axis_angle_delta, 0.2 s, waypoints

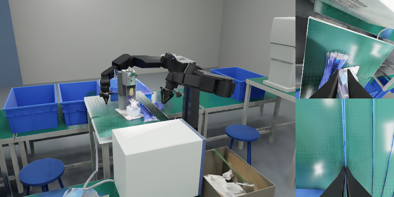R 560 -135 12, 1 0 -100, 99 -15 1, 2. L 276 333 150, 38 1 -93, 86 35 36, 15. Camera 891 1754 739, -32 -88 -34, -94 34 0

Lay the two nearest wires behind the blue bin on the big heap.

right position: -0.1 -0.1 1.1; rotation: 0.12 -0.15 0.98 0.3; gripper: 0.0
left position: 0.0 0.0 0.0; gripper: 1.5
